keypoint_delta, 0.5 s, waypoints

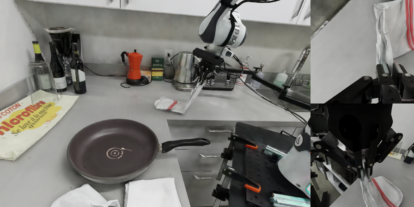R 259 291 847, -17 98 11, -78 -20 59, 9. Camera 470, 4 45 89, 100 -8 0

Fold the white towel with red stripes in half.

R500495501490497510504499499
